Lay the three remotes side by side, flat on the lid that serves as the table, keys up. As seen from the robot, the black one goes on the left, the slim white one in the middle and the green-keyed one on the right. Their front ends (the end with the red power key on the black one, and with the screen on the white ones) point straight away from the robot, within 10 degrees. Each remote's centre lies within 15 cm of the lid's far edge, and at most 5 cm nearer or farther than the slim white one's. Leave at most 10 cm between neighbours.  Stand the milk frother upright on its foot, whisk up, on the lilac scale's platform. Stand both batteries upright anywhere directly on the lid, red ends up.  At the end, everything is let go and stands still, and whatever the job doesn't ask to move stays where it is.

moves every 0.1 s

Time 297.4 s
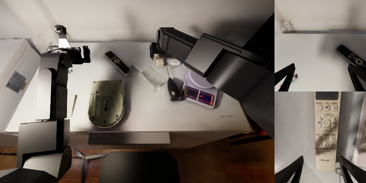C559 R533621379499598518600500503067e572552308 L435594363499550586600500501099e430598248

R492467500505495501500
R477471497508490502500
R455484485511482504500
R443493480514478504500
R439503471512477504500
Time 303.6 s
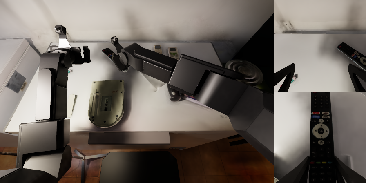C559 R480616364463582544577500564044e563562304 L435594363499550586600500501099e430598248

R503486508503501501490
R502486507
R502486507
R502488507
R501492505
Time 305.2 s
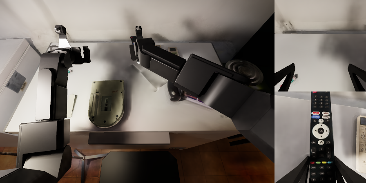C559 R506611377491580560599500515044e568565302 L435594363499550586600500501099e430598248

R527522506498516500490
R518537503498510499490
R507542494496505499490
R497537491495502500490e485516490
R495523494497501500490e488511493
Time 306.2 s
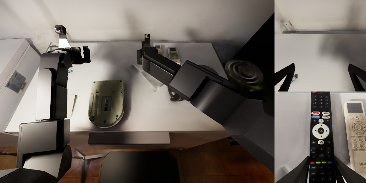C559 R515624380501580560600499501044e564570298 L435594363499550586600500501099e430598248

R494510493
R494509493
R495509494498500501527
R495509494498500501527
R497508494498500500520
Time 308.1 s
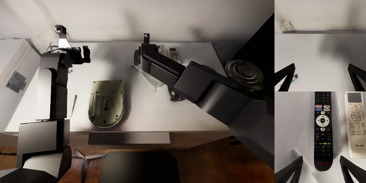C559 R514618370499585552600501501069e570569298 L435594363499550586600500501099e430598248

R530473470495496499500
R536481458491495499500
R540484453490494499500
R540486450490494500500
R535491449489494500500
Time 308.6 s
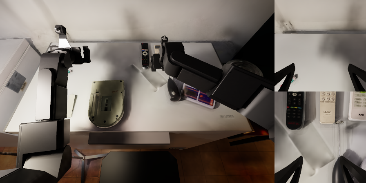C559 R532611352499593535600499505069e592565294 L435594363499550586600500501099e430598248

R533493450489494500500
R527492461492495500500
R524492468494496500500e531479492
R515494477496497500500e521478499
R513491489500497497500
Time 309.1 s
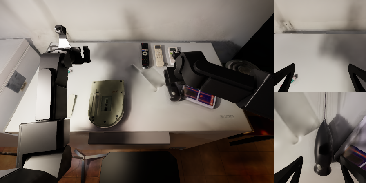C559 R544613331498599516599501511069e609560288 L435594363499550586600500501099e430598248

R505488500
R503492501
R503494501
R504494501
R504494501
R504494501
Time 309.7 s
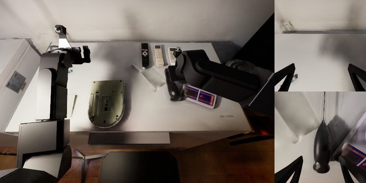C559 R545611331498598517599500512069e610558288 L435594363499550586600500501099e430598248

R503495502
R501497501
hold
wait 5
R500509501500501500500
R501519501500502500500
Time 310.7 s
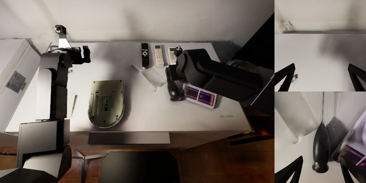C559 R546610332498598520599500512069e610558288 L435594363499550586600500501099e430598248

R501525500499503500500
R502529497497504500500e495506499
R498523499497503501500e494503503
R499516503
R497514505
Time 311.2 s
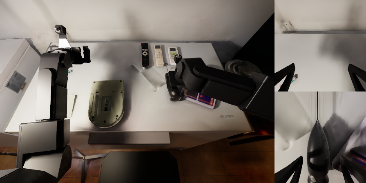C559 R547620332499598519600500509069e610560287 L435594363499550586600500501099e430598248

R496517502
R496516500
R497515497
R497510499
R496509499
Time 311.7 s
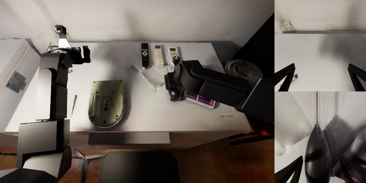C559 R547623333499598519600499509069e608561287 L435594363499550586600500501099e430598248

R496508499
R496507498
R496505499
R496505499
R496505498
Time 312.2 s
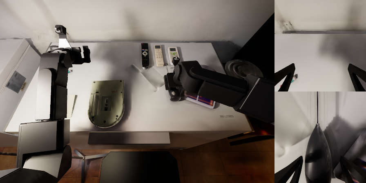C559 R547625333499598518600499509069e608562286 L435594363499550586600500501099e430598248

R497504498
hold
hold
hold
R499500500500500500463
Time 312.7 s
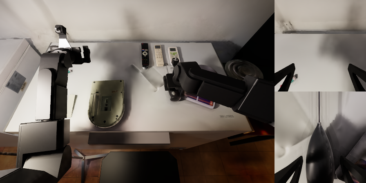C559 R546625333499598518600500508062e607563286 L435594363499550586600500501099e430598248

R500500500500500500463
R500500500500500500478
R501500500500500500487
R501500500500500500487
R501500500500500500487
R501497499
R501495499
R500485499
R500477498
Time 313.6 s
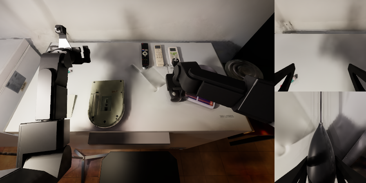C559 R546624331498599515600501507047e608562287 L435594363499550586600500501099e430598248

R498468499502498500490
R502464503504498500490
R502470503504498500490
R501478499e506476511
R500486499e504480510
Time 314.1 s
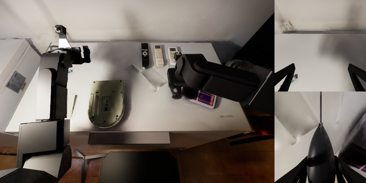C559 R545614330497599515600502507047e609556290 L435594363499550586600500501099e430598248

R503488503503497498490
R503494501
R503494501
R503494501
R503494501
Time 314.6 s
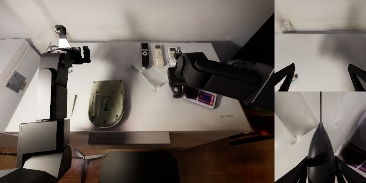C559 R545613330498599516600501508047e610554291 L435594363499550586600500501099e430598248

R502495502
R500496501
hold
hold
hold
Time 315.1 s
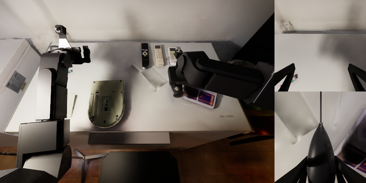C559 R546612331498598518600501509047e611553290 L435594363499550586600500501099e430598248

hold
R505495503505499501490
R509489505509498503490
R517483504514497505490
R519479505519496507490
R522480502519495508490
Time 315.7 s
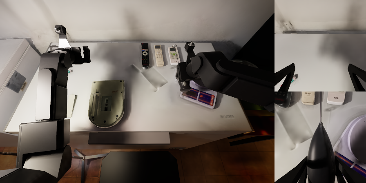C559 R552603336489590543599504516047e621552281 L435594363499550586600500501099e430598248

R523479504521495509490
R525480506522496509490
R525484505521496508490
R526490505520496507490
R527491506521496507490
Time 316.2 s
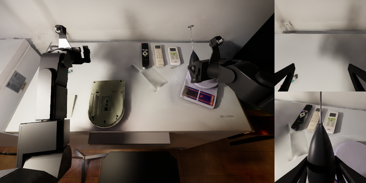C559 R562592340468559574594509533047e636549261 L435594363499550586600500501099e430598248

R531497508520497507490
R536503510519498506490
R538509512519499506490
R539512512520499506490e502506482
R540516513520500505490e498513487
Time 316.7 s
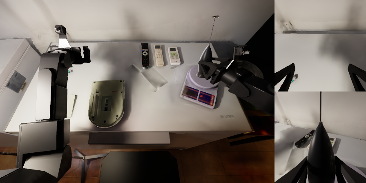C559 R572588344452517586588507548046e640547250 L435594363499550586600500501099e430598248

R541519514519501506490
R535521514518500506490
R531523513516500506490
R527527511511501504490
R524528511508502502490
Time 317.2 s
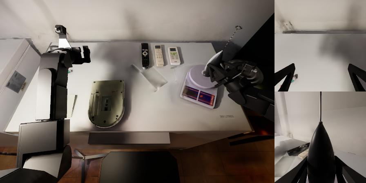C559 R584593348447485583584500554046e637554251 L435594363499550586600500501099e430598248

R514522509504502501490
R509519508
R502515501
R501513501
R500510501
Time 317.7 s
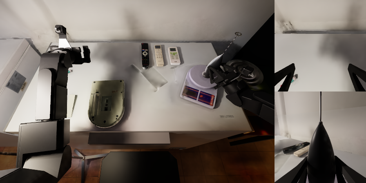C559 R588599350448481583585498553046e634558253 L435594363499550586600500501099e430598248

R499510501
R499507502
R499506501
R499504501
R500504501
R500504502
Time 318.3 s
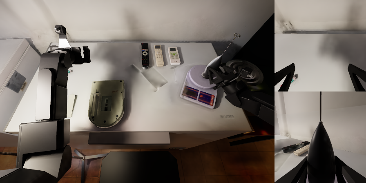C559 R587600350448482583585499553046e633559253 L435594363499550586600500501099e430598248

R500504501
R499503501
R499502501
hold
hold
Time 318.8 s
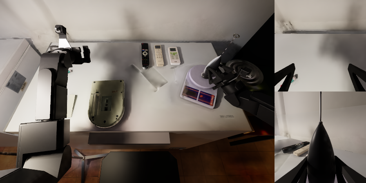C559 R587601350448481583585499553046e633560254 L435594363499550586600500501099e430598248

hold
hold
R501501500500500500538
R501501500500500500538
R500500500500500500528
R499499499500500500508
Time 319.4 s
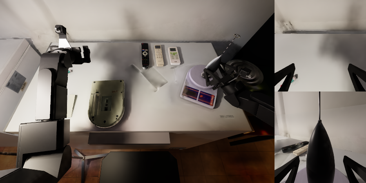C559 R587601350449481584585499552082e633560254 L435594363499550586600500501099e430598248

hold
R499499499
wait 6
R503497494 L495501499498497497500
R507495488 L490503498496493494500
R511494479 L483504498495487489492
R518494475 L483505498494484485492
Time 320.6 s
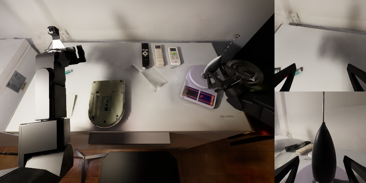C559 R589601345448481583585500553083e635557250 L427596361491557582598492516093e432598249

R516490473498501499500 L484505499493482483489
R512487473497502499500 L481507499492481483494
R500483467492505498500 L479507499492481483490
R491480464487509497500 L478508498492481483494
R480475462487506498500 L478509498492481484490
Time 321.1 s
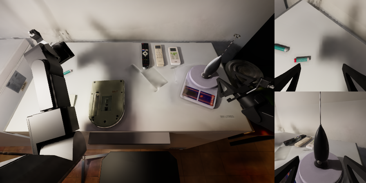C559 R594597331460498592592501540083e644545239 L415599358484572568580469552076e440597257

R477474467489505499500 L479510498492481484493
R482478477493503500500e507480487 L480510499492481483490
R485484481494501501500e505486490 L480511498491481483494
R494491490497502500500 L480511498491482483490
R496493496 L480511498491482484493
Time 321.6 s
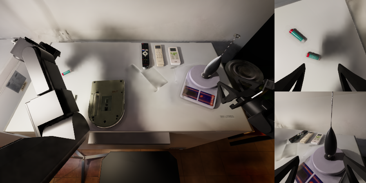C559 R589591322466509594594504534083e647537234 L404605355486585550545460580059e441592268

R500496500 L477511498490481484490
R501497500 L474510497491481484494
R501497500 L470508496491480485490
R501497500 L471510495490480484493
R501498500 L474510496490482484490
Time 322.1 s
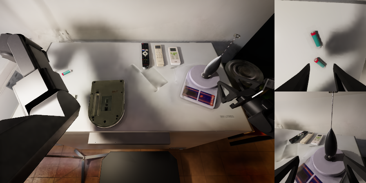C559 R589590322466509594594504534083e647537234 L392609352498594533502467594042e435583279

L474510496490482484494
L477511496491483485491
L480512496491485486494
L489519500494491490500
L496526503497495493500
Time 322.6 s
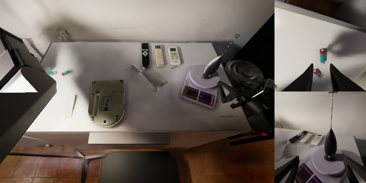C559 R589590322466509594594504534083e647536234 L380616351508597523472480594031e424571287

L505525502498498494500
L507518503499500495500
L502506503
L500498503
L499496502
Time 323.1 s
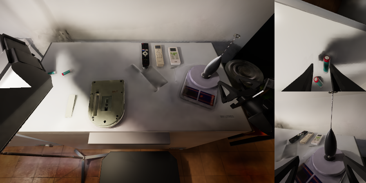C559 R589590322466509594594504534083e647536234 L382622351512597521470484594031e423569288

L499497502
L498497502
L499497502
L500497502
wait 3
L501503505
L503506510500498500500
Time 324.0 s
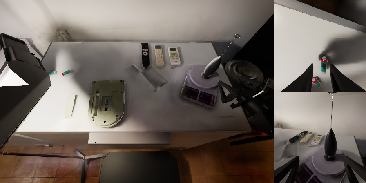C559 R589590322466509594594504534083e647536234 L381623353511597522469482593031e422568289

L505507509
L506509506
L503511501
L502511499
L502507500
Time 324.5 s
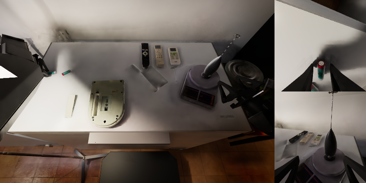C559 R589590322466509594594504534083e647536234 L382627355512597522468483593031e420564290

L502504500
L501502501
L502501500
L502501499499500500476
L501502499499500501476
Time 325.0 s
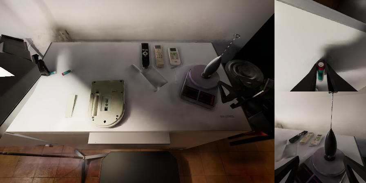C559 R589590322466509594594504534083e647536234 L382627355512597522468483593016e419564290

L502502500500500500489
L502502499500500500494
L502502499499500500494
L501501500499500500494
L502496500
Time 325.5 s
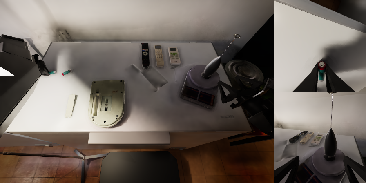C559 R589590322466509594594504534083e647536234 L382627355512597522468483593013e420564291

L502493500
L497481500
L496471500500501503490
L497473503501501505490
L497481500500500505490
